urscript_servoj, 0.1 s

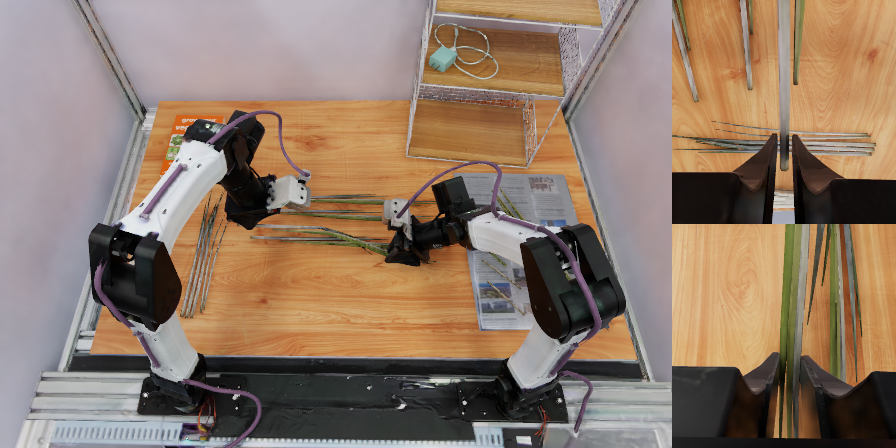R joints 19 98 50 -15 -52 -53, 290 -84 46, 2 84 -55, 100 -4 -3, 14. L joints -17 101 92 -78 14 72, 308 200 147, -2 -25 -97, -100 0 2, 6. Camera -168 8 960, 50 2 -86, 2 -100 -2
servoj([0.3390, 1.7126, 0.8767, -0.2544, -0.9055, -0.9236]) # right
rq_move(214) # right
servoj([-0.2994, 1.7567, 1.5989, -1.3639, 0.2453, 1.2589]) # left
rq_move(236) # left

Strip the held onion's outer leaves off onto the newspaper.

servoj([0.3638, 1.6639, 0.9699, -0.4382, -0.8185, -0.9505]) # right
rq_move(223) # right
servoj([-0.2994, 1.7567, 1.5989, -1.3631, 0.2453, 1.2589]) # left
rq_move(244) # left
